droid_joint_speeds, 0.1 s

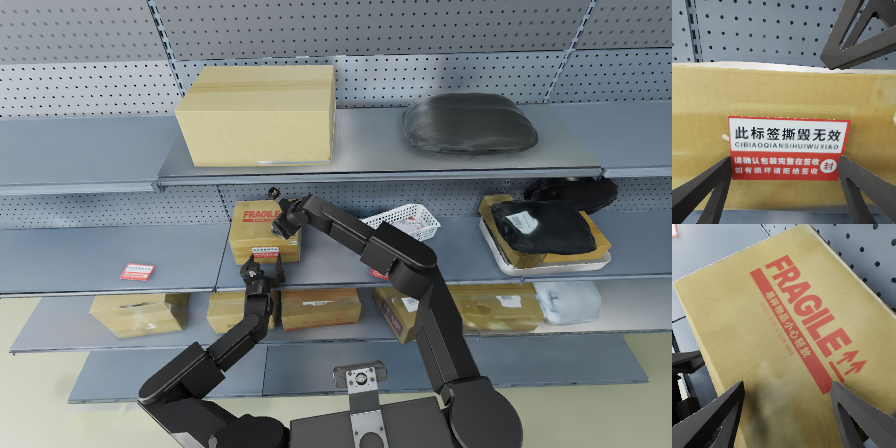R joints -89 -1 74 -49 -79 3 58, 747 139 139, 42 54 -73, 79 -61 0, 67. L joints 48 -42 -64 103 62 44 6, 690 200 55, 98 -15 11, -16 -99 6, 82. Torso joints 40. Base. Camera -4 64 925, 67 -9 -73, -15 -99 -2

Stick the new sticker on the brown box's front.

[0.00, 0.00, 0.00, 0.00, 0.00, 0.00, 0.01, 0.32, 0.01, 0.03, -0.01, -0.01, -0.01, 0.05, 0.00, 0.21, 0.000, 0.000, 0.000, 0.00]
